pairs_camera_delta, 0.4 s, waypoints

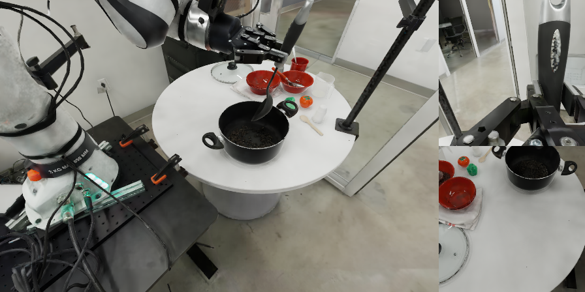R 136 -196 400, 89 41 -19, -45 77 -45, 26. Camera 550, -4 -65 -76

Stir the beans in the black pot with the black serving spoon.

position x=+5 y=+52 z=+62 rotation rx=-4.0 ry=+7.7 rz=-4.1 grip=-26
